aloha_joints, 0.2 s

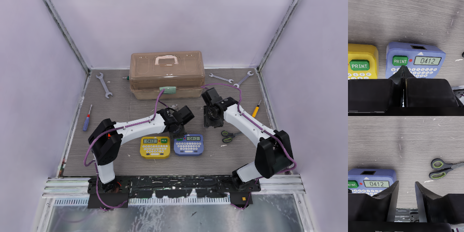R joints 26 84 64 -51 10 25, 267 -189 112, 35 -1 -94, 1 -100 1, 34. L joints -58 106 80 -45 -13 -66, 223 -33 85, 36 -15 -92, 15 -96 22, 0. Camera -171 -9 972, 50 1 -87, -1 -100 -1
[-1.010, 1.850, 1.392, -0.780, -0.234, -1.159, 0.00, 0.459, 1.468, 1.112, -0.890, 0.168, 0.428, 0.38]

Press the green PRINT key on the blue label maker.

[-0.974, 1.865, 1.352, -0.698, -0.200, -1.093, 0.00, 0.459, 1.468, 1.112, -0.890, 0.168, 0.428, 0.40]
